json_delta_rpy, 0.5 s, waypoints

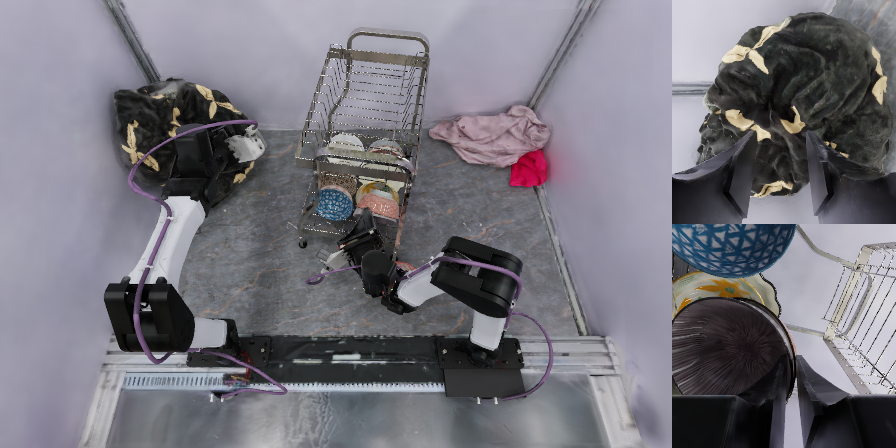R 309 -33 161, 96 27 -5, -5 35 94, 7. L 438 331 281, 92 -5 -40, -39 -39 -84, 40. Camera -168 16 955, 49 3 -87, 1 -100 -3

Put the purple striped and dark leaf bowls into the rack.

{"right": {"position": {"x": -5.0, "y": 2.8, "z": -41.2}, "rotation": {"roll": -2.5, "pitch": 8.1, "yaw": 1.1}, "grip": 0.00}, "left": {"position": {"x": 0.0, "y": -0.1, "z": 0.1}}}
